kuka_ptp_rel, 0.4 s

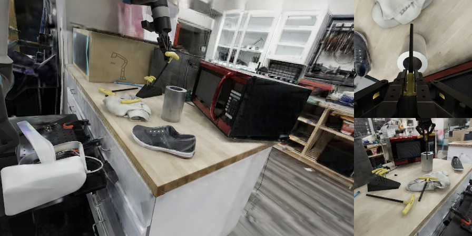R joints -184 -80 87 -108 -108 -132, 605 12 281, 16 -32 -93, 81 58 -6, 12. Camera 136 -660 325, 62 69 -37, 78 -60 19

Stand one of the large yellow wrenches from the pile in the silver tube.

PTP_REL {A1 -1.21, A2 0.41, A3 1.93, A4 -14.21, A5 -5.49, A6 -6.37}
GRIP(0.2)
